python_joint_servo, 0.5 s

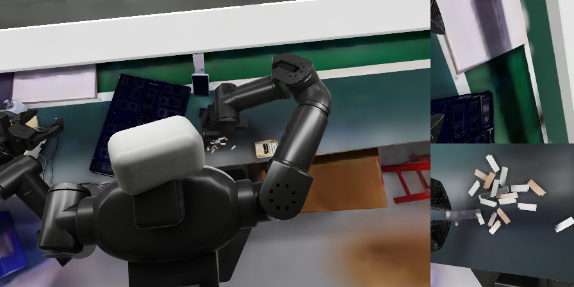R joints -90 -32 128 -112 109 -38 -9, 251 -66 44, -21 31 -93, -97 1 23, 10. L joints 13 16 44 -131 -18 55 -80, 376 446 249, 74 -31 -60, -38 -92 1, 92. Camera 15 -100 1197, 20 -2 -98, -11 -99 0
right.servo_j([-1.568, -0.560, 2.242, -1.959, 1.898, -0.658, -0.156])
right.gripper.move(0.010)
left.servo_j([0.219, 0.279, 0.772, -2.283, -0.317, 0.956, -1.395])
left.gripper.move(0.092)

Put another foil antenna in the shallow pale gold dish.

right.servo_j([-1.476, -0.713, 2.274, -1.767, 2.058, -0.249, -0.580])
right.gripper.move(0.006)
